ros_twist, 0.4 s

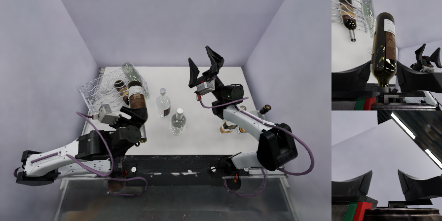R 361 -90 458, 41 67 62, -16 -61 77, 84. L 184 157 306, 96 -9 -26, 16 -58 80, 75. Camera -112 44 853, 50 -1 -87, -1 -100 0

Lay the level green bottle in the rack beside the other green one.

right_twist: {linear: {x: 0.045, y: 0.012, z: -0.071}, angular: {x: -0.09, y: 0.19, z: -0.03}}
right_gripper: {position: 0.084}
left_twist: {linear: {x: -0.005, y: 0.007, z: -0.048}, angular: {x: 0.16, y: 0.10, z: -0.02}}
left_gripper: {position: 0.033}
